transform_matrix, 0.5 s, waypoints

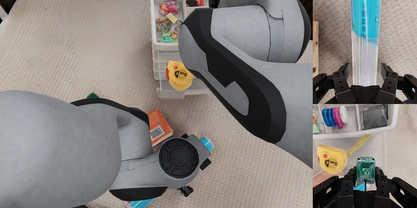R 477 -94 224, 0 0 -100, 21 -98 0, 31. L 215 -36 27, 0 0 -100, -61 -79 0, 59. Camera 131 -15 843, 33 7 -94, 22 -98 0
right matrix: 0.977 0.212 0.001 0.477 0.212 -0.977 0.002 -0.094 0.001 -0.002 -1.000 0.224; gripper: 0.031
left matrix: 0.793 -0.609 0.005 0.215 -0.609 -0.793 -0.001 -0.036 0.005 -0.002 -1.000 0.027; gripper: 0.059

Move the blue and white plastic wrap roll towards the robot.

right matrix: 0.977 0.212 -0.003 0.480 0.212 -0.977 0.001 -0.093 -0.003 -0.002 -1.000 0.159; gripper: 0.000
left matrix: 0.790 -0.613 0.007 0.214 -0.613 -0.790 0.000 -0.037 0.005 -0.004 -1.000 0.030; gripper: 0.002
